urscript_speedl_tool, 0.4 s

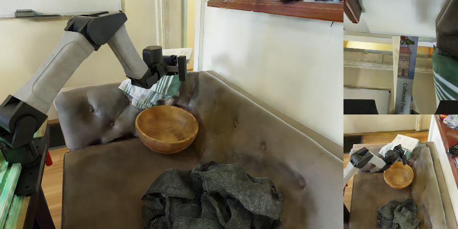R -44 266 969, 35 -1 94, 8 100 -1, 23. Camera 371, 0 48 87, 100 1 0

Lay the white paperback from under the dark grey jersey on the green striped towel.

speedl(in_tool([-0.029, 0.034, 0.047, 0.04, -0.17, -0.04]), a=5)
rq_move(255)
